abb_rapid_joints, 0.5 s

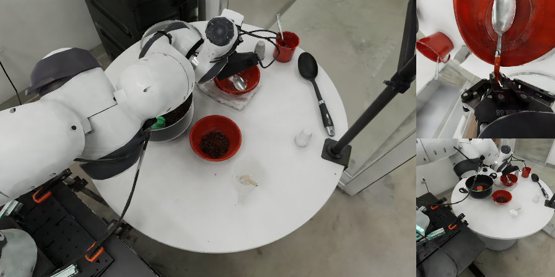R joints -19 90 39 -52 -28 164 -63, 861 74 92, 52 32 -79, -79 53 -30, 16. Camera 248 -368 871, 34 30 -89, 64 -77 -1
MoveAbsJ [-19.1,90.1,38.7,-52.5,-28.1,164.0,-62.6], vmax, fine, tool0;
g_MoveTo 15.6;

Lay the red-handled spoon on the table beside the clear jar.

MoveAbsJ [-16.1,82.7,31.6,-55.8,-29.7,158.0,-55.6], vmax, fine, tool0;
g_MoveTo 0.0;
